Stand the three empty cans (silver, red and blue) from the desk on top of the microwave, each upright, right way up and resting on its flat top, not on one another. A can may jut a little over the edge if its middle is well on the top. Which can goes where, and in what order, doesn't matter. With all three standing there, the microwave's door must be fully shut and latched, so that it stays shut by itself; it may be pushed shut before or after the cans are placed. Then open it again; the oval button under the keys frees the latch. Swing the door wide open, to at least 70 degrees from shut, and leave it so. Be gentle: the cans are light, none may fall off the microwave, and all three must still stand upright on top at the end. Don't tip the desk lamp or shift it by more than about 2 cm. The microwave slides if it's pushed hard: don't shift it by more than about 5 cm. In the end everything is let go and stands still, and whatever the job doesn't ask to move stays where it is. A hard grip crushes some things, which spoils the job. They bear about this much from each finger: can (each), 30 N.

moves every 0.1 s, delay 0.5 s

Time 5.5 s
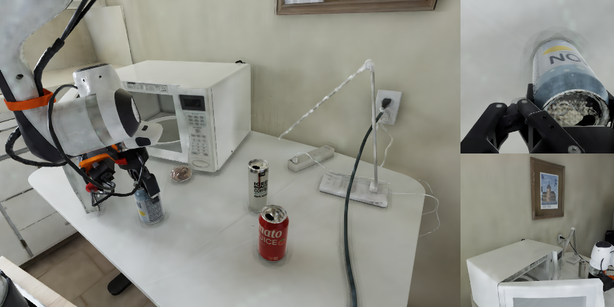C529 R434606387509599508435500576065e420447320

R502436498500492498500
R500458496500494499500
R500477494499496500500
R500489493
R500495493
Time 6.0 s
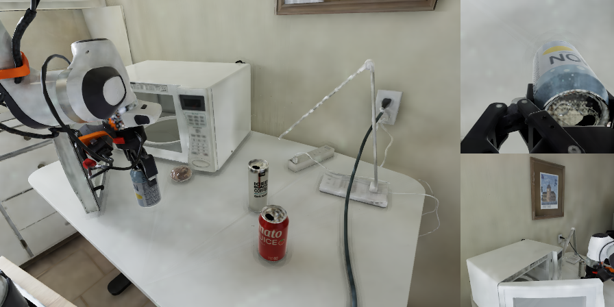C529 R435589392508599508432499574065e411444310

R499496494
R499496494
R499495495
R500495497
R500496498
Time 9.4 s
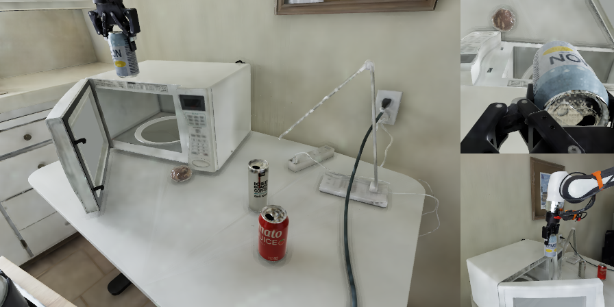C529 R417518453503599513405499532065e411449324

R514528538
R515525524500502497500
R516521515500502496500
R516517510500502496500
R516513509501502496500
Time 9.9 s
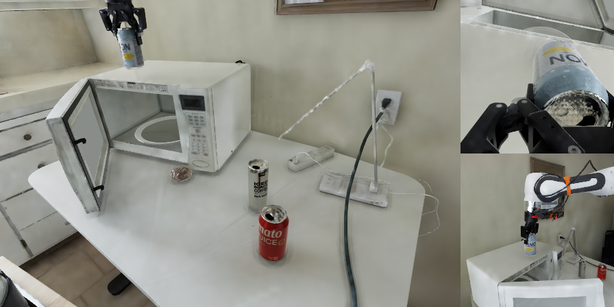C529 R413522479500599511403497523065e416463348

R516511509501502495500
R516510509501502495500
R516510509501502495500
R515510509501502496500
R515511509501502496500
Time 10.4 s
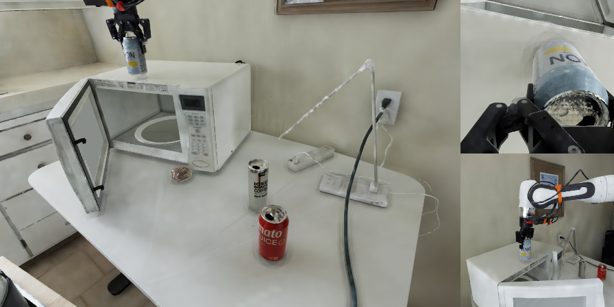C529 R413527483499599510403496523065e416470355

R513510508501502497500
R508507507
R503503505
R501501502
hold
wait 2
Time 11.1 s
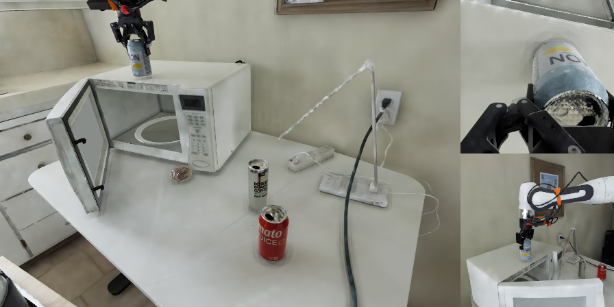C529 R417529484502599511403499524065e416471356

hold
hold
hold
hold
hold
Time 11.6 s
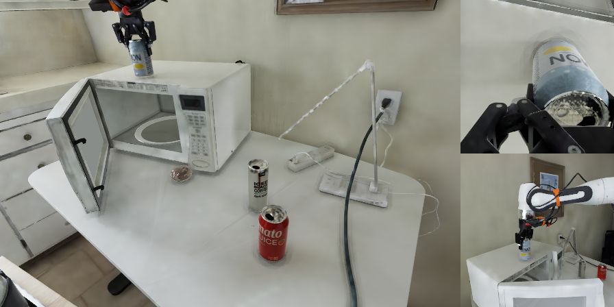C529 R417529485503599512403500525065e416472357

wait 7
R499501498499500500523
R499500498499500500523
R499499499500500500521
R499496500501500500512
R498485495
R497476489
R494460479
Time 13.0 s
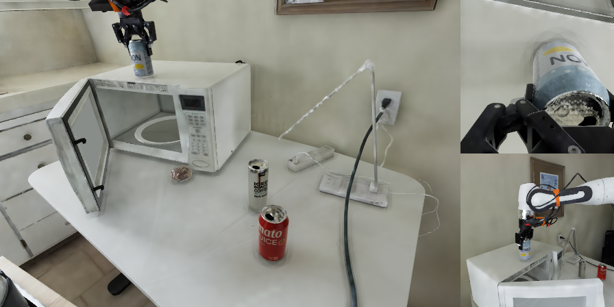C529 R417530485503599511403500525077e416472357

R491449469
R488457461502498500500
R486470456503496501500
R483498453506493501460
R481520454510489501460
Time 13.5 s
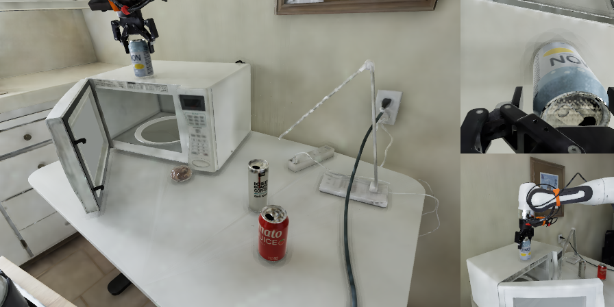C529 R417527484503599512403500525089e416469354

R472541459516484500460
R464553461520480500460
R456564469522477499460
R453572474524475498460
R455564486523477498460
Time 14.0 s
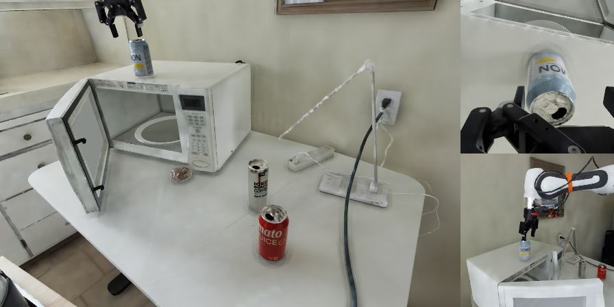C529 R411516475502598518402499521076e414459343

R458552496522479498461
R466537503517484499471
R470528510514488499480
R478522515509492499489
R484520517506495498500
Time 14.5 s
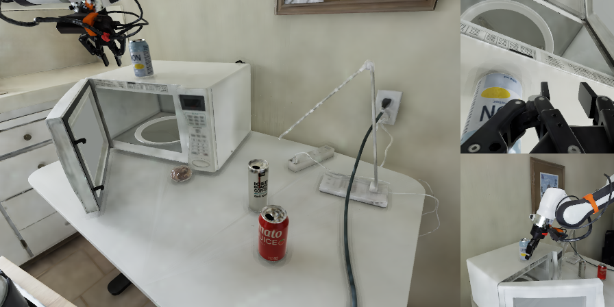C529 R393539471493590544400496492029e411450330

R492512514504497499500
R496504513503499499500
R499497511503499500500
R500493510503500500500
R500493508
